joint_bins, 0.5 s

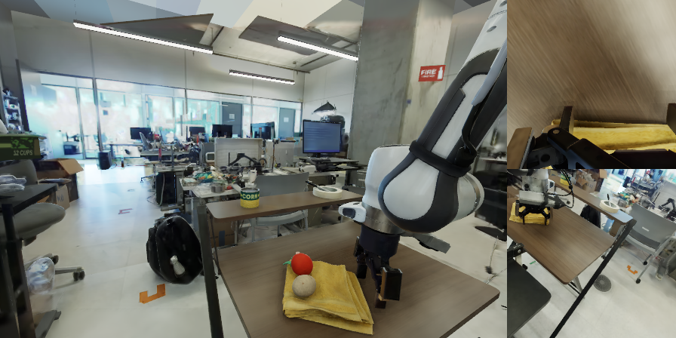R joints 8 44 0 -120 2 166 -56, 547 83 10, 2 2 -100, -88 48 0, 89. Camera 266 513 372, 90 -39 -17, -39 -92 3

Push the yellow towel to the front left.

141 133 130 141 125 120 133 255
